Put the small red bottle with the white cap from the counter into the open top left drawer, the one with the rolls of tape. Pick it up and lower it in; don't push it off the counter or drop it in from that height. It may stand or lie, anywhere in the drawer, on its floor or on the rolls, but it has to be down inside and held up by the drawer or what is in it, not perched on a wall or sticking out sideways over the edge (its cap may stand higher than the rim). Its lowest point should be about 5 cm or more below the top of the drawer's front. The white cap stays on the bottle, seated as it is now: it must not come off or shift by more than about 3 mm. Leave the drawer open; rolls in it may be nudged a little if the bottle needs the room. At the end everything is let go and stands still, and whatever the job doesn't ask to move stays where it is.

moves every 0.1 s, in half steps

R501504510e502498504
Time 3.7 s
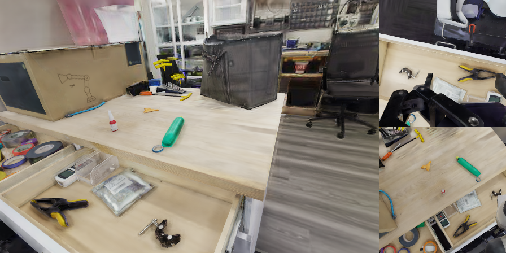C526 R403502330503595468404512526085e328435258

R505516535506496501500e509496517
R511534576512490503500e517492538
R516556620519484504500e529488561
R519578659524480507500e542486587
R520596688528478507500e553486607
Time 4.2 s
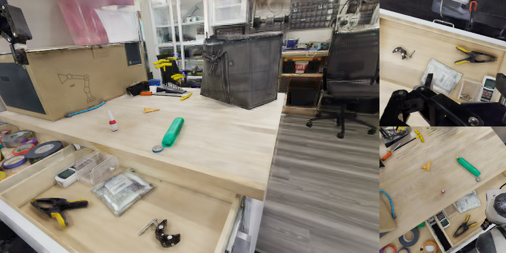C526 R405510348505598480403509521085e332434265

R521610707533478507500e560492623
R523618715534480508500e567500632
R526622714537482508500e572508639
R531622705536486505500e573518640
R533622690535490504500e572528635
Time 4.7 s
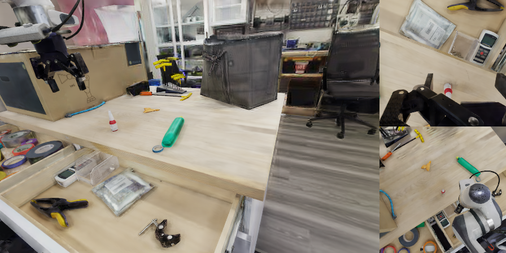C526 R408534386503600506401502511085e342434286

R532616671533494503500e568534625
R533606646531496502500e562538612
R530590619525498501500e554538594
R527570592521500500500e543534574
R520544565514500499500e529526549
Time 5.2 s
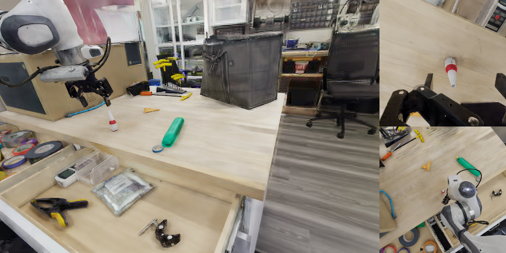C526 R412554409503597522401501511085e352440304

R515518541509500501500e518516529
R509500524506498501500
R506492517
R504490514
R503494511
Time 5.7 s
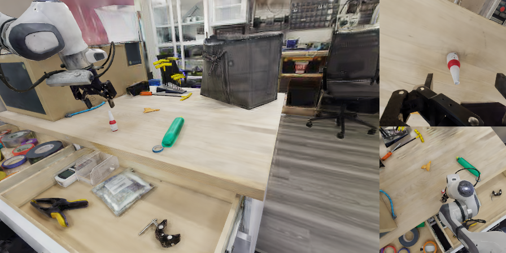C526 R413555412503597525401501511085e353441307

R504496509
R502496508
R503498506
R501502503
hold
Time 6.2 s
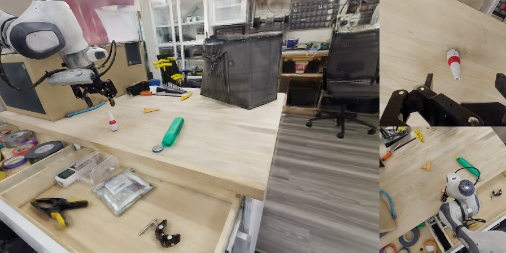C526 R413554413503597526400500510085e353441307

hold
hold
hold
hold
hold
R502526508500500500481
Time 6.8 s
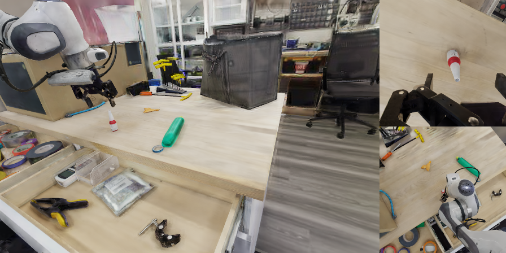C526 R413555413502597526400500510083e354442308

R504554516500500500481
R507574523500500500484
R509568524501500498494
R510562522
R510550522
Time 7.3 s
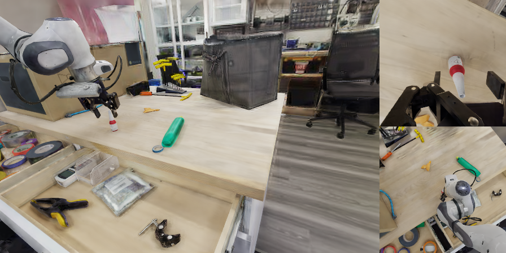C526 R414566416502597525400500510066e357446313

R510540519
R508534518
R507528516
R506522513
R505520512
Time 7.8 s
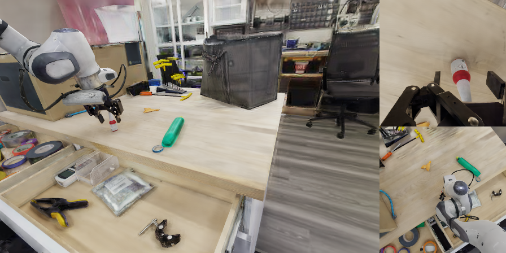C526 R414573418502597525400500510066e360449318

R503518511
R504518509
R504518509
R505512507
R503506506
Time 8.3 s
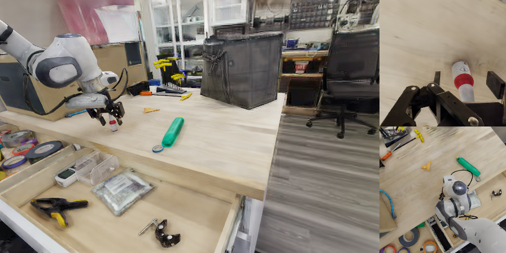C526 R415576419502597525400500510066e361450319

R503502506
R502500504
hold
hold
R501500503500500500460
R499500502500500500460
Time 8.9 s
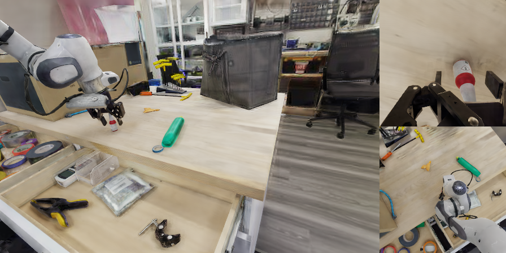C526 R415576419503597526400500510058e361451320

R500500500500500500460
R500500500500500500460
R500500500500500500460
R500500500500500500465
R500500500500500500473
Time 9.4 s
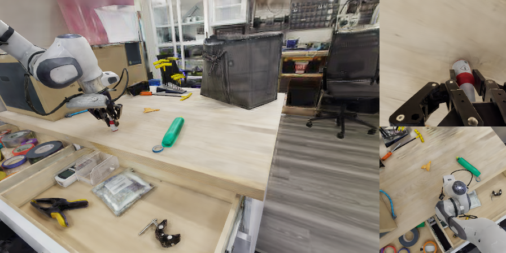C526 R415576420503597526400500510026e361451320

R500500500500500500474
R500500500500500500474
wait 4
R488472493
R477444489
R470428485
R465418477
R466434471
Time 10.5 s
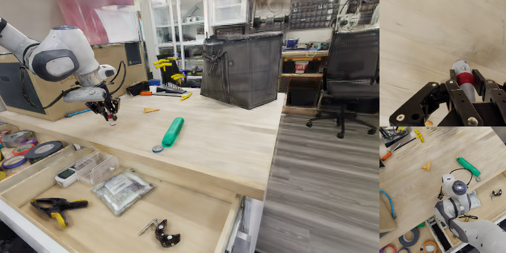C526 R414568421503596528400501508026e359448317

R469454466495504501490
R475474467495504501490
R480486470493504500490
R484492472493504500490
R486492473493504500490
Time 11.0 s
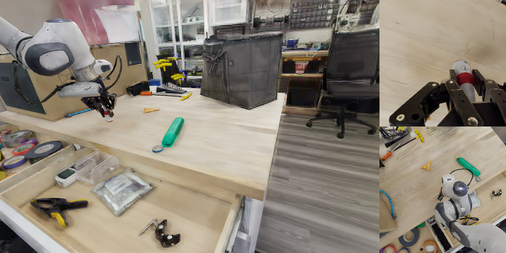C526 R412565420503596528400500508026e357446315

R486490473493504500490
R486490476493504500490
R490488478496504500490
R494490483
R498494487
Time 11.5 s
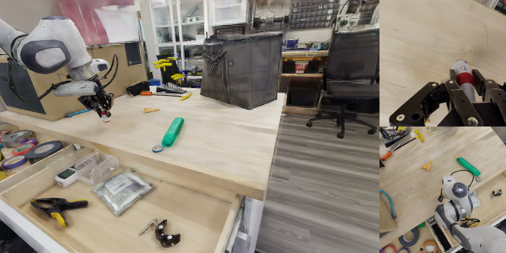C526 R410564418503597526401500510026e356445313

R500498493
hold
R501504503
R501504505
R501502505
R501502505
R504502505
R504502505
R504502505
R504502505
R473502503500492500490
R443502502500486500490
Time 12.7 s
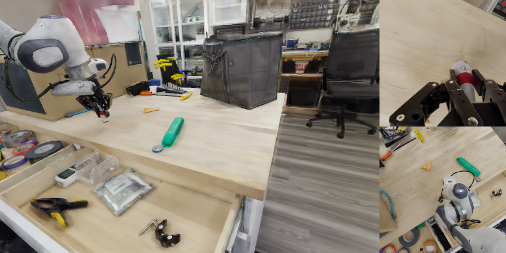C526 R409564417503597525400500510026e355444312

R415502499500480500490
R420500495500480500490
R414494489501478498490
R414490485504478498490
R406488482504476498490
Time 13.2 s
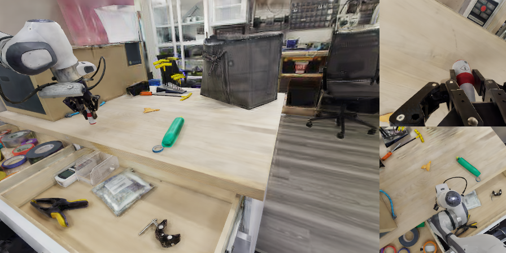C526 R394565418499597524400499499026e351443311

R422490482504480498490
R420490483504478498490
R418490482504476498490
R408490483504476498490
R423490485505480499490
